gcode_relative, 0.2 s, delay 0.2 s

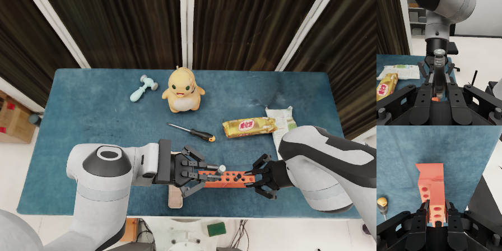R 331 -198 101, -3 57 -82, -100 -5 0, 22. L 316 -65 240, 4 -95 -31, -100 -5 4, 15. Camera 194 -9 831, 39 2 -92, 6 -100 0

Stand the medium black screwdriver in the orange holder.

T1 G91 G1 X0.0 Y0.0 Z0.0 A0.0 B0.0 C0.0 S0.3
T2 G91 G1 X0.1 Y-0.3 Z-1.5 A0.3 B0.1 C0.0 S0.0
